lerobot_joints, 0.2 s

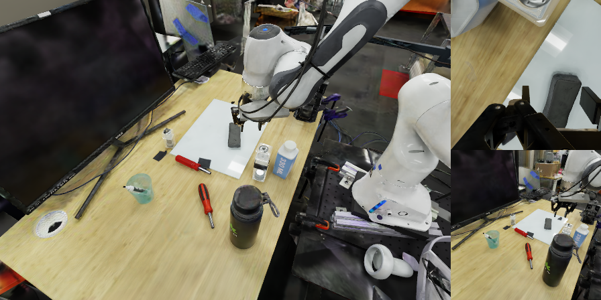R joints 24 -4 -27 -151 -15 151 68, 443 -32 152, 6 -10 -99, 87 50 0, 57. Camera 270 560 717, 28 -61 -74, -91 -41 0
{"j1.pos": 23.6, "j2.pos": -3.8, "j3.pos": -26.8, "j4.pos": -150.6, "j5.pos": -14.6, "j6.pos": 150.7, "j7.pos": 67.8, "grip.pos": 66}

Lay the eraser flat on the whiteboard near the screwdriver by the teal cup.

{"j1.pos": 22.0, "j2.pos": 7.5, "j3.pos": -27.5, "j4.pos": -142.0, "j5.pos": 0.0, "j6.pos": 151.3, "j7.pos": 56.2, "grip.pos": 73}
